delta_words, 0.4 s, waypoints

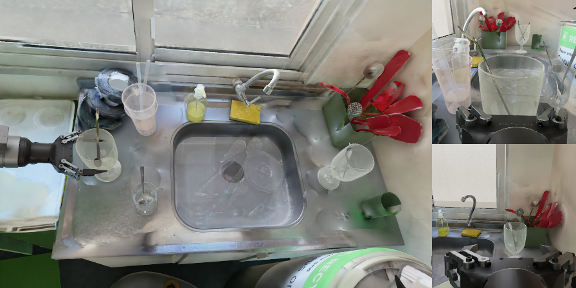R 537 590 19, -12 27 96, 99 -1 12, 103. L -165 759 304, 93 34 16, 17 1 -99, 85. Camera 863, 16 89 43, 98 -18 0

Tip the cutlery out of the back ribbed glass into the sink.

L left 1 up 31 near 1 close 19
